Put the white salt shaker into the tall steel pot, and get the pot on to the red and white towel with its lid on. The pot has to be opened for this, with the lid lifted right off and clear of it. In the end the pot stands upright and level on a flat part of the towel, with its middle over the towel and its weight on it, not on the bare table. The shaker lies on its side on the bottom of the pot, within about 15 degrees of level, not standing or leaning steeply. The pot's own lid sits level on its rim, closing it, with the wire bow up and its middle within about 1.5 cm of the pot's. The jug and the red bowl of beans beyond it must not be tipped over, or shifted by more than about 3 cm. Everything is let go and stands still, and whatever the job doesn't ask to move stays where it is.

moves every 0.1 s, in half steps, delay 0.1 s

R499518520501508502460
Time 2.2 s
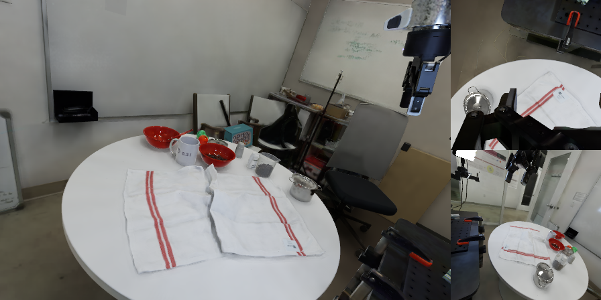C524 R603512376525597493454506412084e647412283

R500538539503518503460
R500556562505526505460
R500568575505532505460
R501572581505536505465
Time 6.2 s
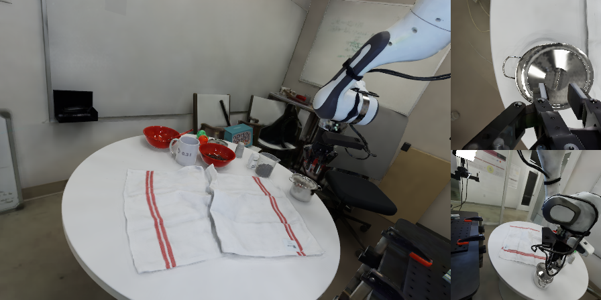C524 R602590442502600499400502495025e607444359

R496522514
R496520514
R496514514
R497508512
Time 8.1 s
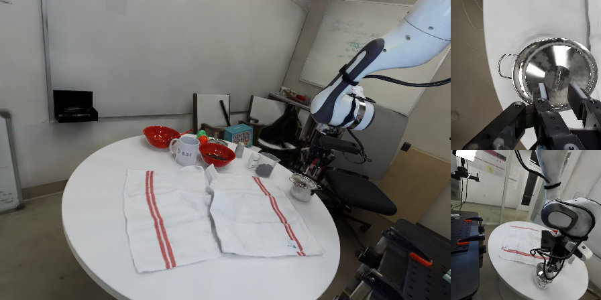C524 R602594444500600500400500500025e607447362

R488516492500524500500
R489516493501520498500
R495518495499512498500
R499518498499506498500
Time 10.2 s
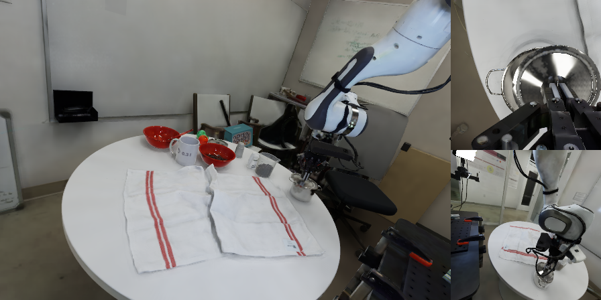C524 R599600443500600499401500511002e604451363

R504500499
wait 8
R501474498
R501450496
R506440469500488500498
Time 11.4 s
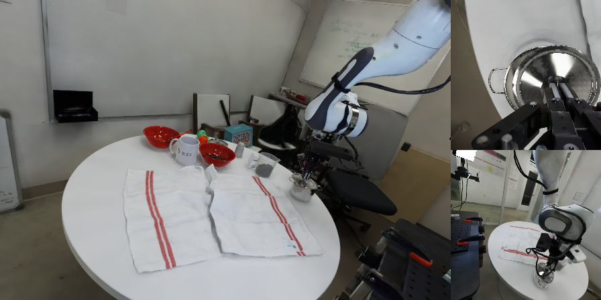C524 R600599443501600500401501511002e604450363

R512434439499478502498
R514442425498474501498
R520456410498466501498
R520472402498462501498
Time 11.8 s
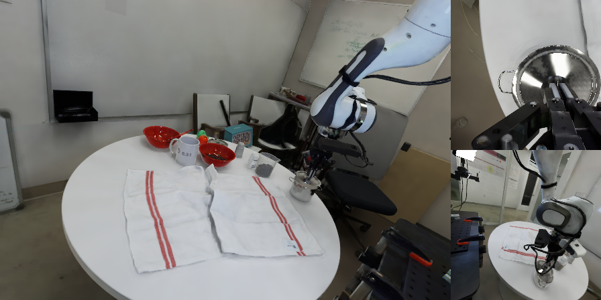C524 R602593436502600500400502502002e605443359

R516482405499462504498
R517488401499460504498
R519490401499458504498
R520490410499460504498
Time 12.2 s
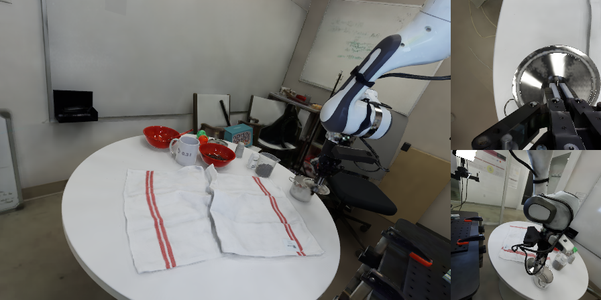C524 R605594423502600500401502484002e608438355

R517510422501466504498
R514530433501470504498
R511546443501472504498
R508558465499480504498
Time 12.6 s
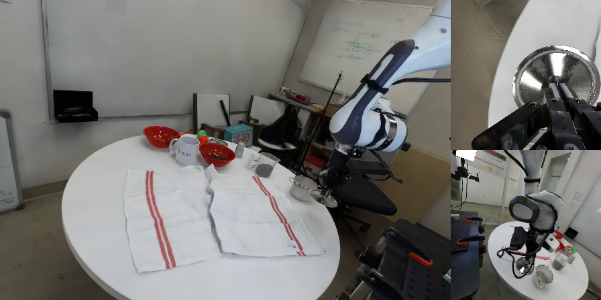C524 R608599411502600500404502471002e611438356

R504564485499486504498
R500562500499490504498
R495556509501492504498
R494548515501494504498
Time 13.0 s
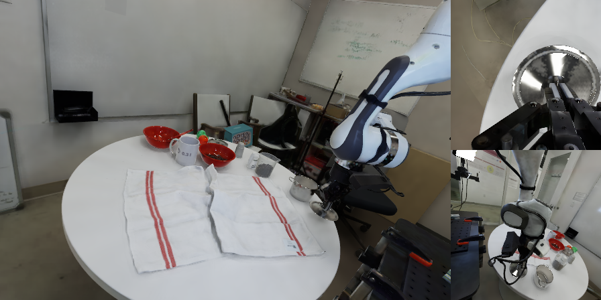C524 R609607407502600499406501467002e612443360

R493534519501494504498
R495528519501494504498
R495522519501494504498
R495522517501496504498
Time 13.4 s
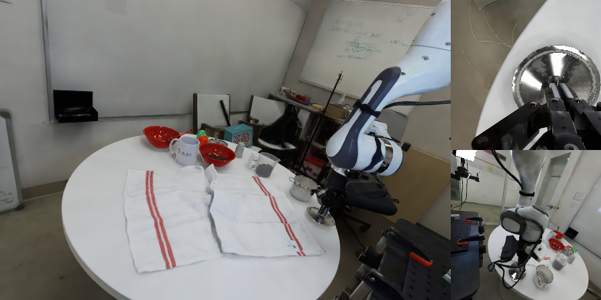C524 R609612407502600499406501466002e612447363

R494522515
R494522515
R494522515501496504498
R494516515501496504498
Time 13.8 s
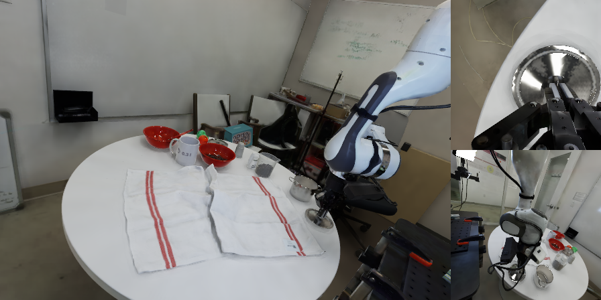C524 R609615407502600499406501467002e612449365

R494512515501496504498
R494506515501496504498
R494502515501496504498
R494502513501496504498
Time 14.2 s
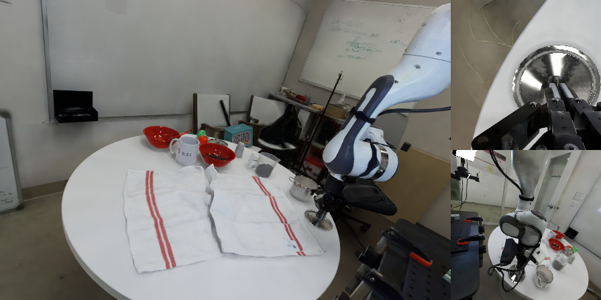C524 R609616408502600500406502467002e612451366

R494502513501496504498
R497502512501496502524
R498502508499496502524
R499502504500498500521
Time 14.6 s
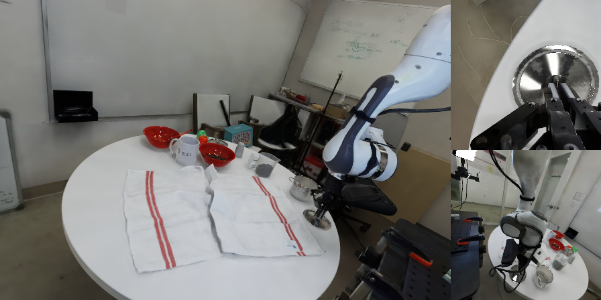C524 R609616409500600500406500465014e613451366

R498502499500498500511
hold
hold
hold
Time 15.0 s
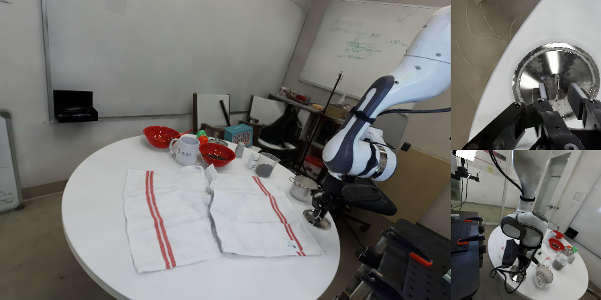C524 R608616409500600500407500464025e613451366

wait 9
R500472500
R498444501
R491398510502500501500
R484360514503500503500
R464350534503500503523
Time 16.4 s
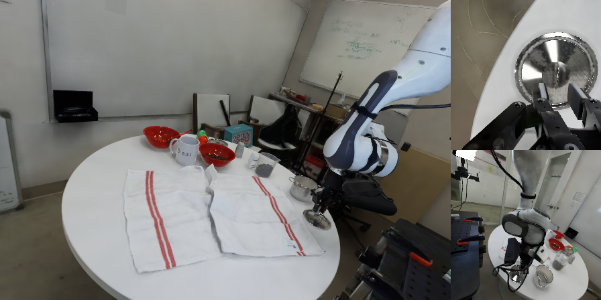C524 R607609413500600503407501464025e613446362

R448356548503500503523
R439400556501502502520
R437442557501504502511
R440476562
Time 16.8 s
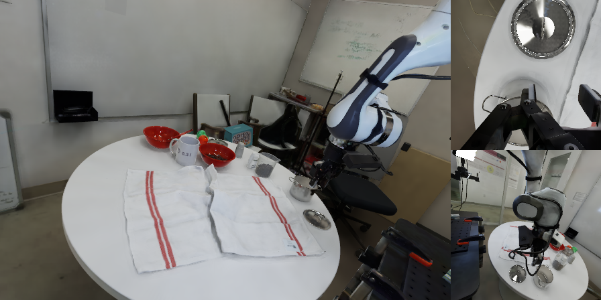C524 R600592422498600507407501462048e612436355

R458496549498504499500
R458506555498504499500
R456512565500504500500
R447514575
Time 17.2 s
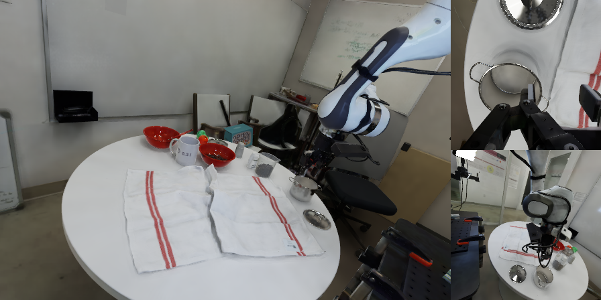C524 R591589431496599510408500462049e609438355

R454512562500504500500
R452512564
R451512567500502500500
R444512576
